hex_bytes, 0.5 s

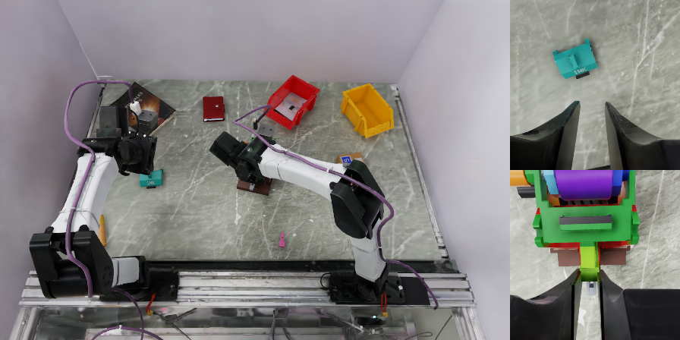R 25 856 506, 16 79 60, 97 0 -25, 18. L -275 803 496, 14 82 55, 97 0 -25, 29. Camera 953, 3 85 52, 100 -3 0

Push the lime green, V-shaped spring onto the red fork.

7D580F8008097FB804A8C8007FC7FF800800800AB1
